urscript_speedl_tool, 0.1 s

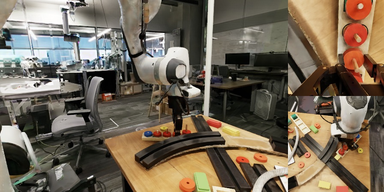R 132 309 616, 0 100 0, 9 0 100, 36. Camera 338, -1 23 97, 100 3 0

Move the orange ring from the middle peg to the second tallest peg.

speedl(in_tool([-0.008, -0.001, -0.017, 0.04, 0.00, 0.00]), a=5)
rq_move(179)
